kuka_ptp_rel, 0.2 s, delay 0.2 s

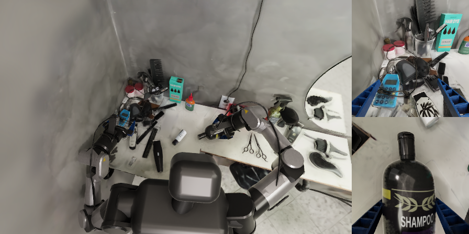R joints -79 -73 66 -81 63 -71 -5, 460 -194 36, 8 47 -88, 87 41 29, 81. L joints 3 31 31 -134 -120 -58 -78, 441 318 117, 93 -25 -27, -25 -97 0, 101. Camera -107 27 1081, 52 2 -85, 7 -100 2

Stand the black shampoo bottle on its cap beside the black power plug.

R: PTP_REL {A1 -5.66, A2 2.00, A3 1.37, A4 -0.22, A5 5.37, A6 -4.42, A7 1.43}
R: GRIP(40.2)
